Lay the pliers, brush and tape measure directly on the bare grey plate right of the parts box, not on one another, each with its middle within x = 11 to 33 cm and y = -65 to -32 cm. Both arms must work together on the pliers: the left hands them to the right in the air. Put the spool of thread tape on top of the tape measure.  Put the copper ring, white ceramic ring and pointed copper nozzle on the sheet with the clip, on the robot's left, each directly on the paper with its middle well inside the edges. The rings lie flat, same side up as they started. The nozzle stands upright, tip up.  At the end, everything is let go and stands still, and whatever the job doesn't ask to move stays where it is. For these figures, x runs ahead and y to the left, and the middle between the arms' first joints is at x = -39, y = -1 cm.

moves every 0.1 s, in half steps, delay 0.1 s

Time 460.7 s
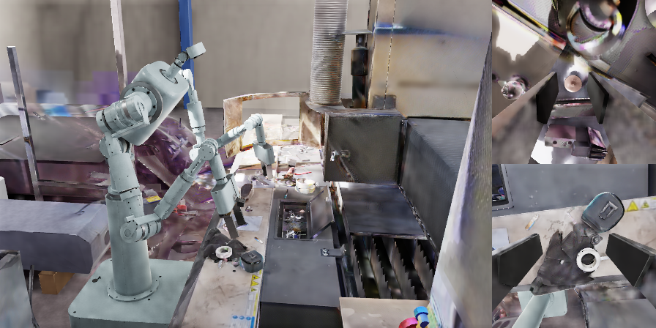C519 R492673588530595491472500404088e414666584 L526694771518598509544500410040e449666799

R527504446489564484500 L498478498
R528506453489566484500 L498456498
R525518456490552488500 L509444494
R527526458494534491500 L518440489
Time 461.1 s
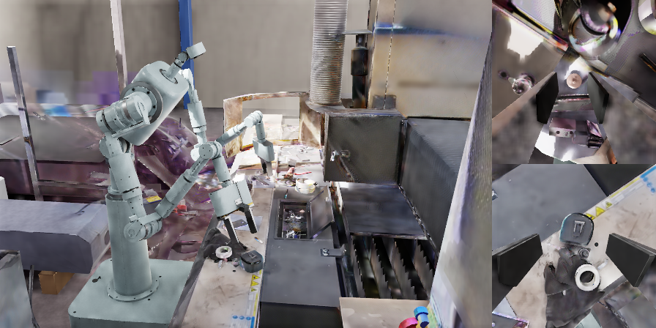C519 R498674577533589468431499427088e413667589 L526689771518598509544500410040e451665797

R518534469497516495500 L520450490
R512542482 L518464491
R504528493 L511480494
R498510498e496502511 L505494497
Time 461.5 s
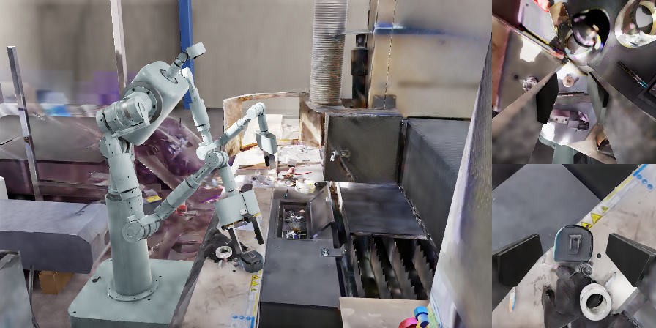C519 R501680571532587462424500435088e411668591 L529680769519598509544500410040e458662794

Re502502511
hold
hold
hold
